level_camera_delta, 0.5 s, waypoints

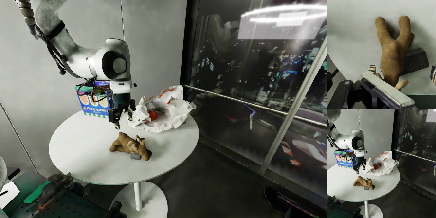R -168 344 529, 1 100 -4, 44 3 90, 79. Camera 500, 2 44 90, 100 -4 0

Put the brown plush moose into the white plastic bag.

R492589498504503501499
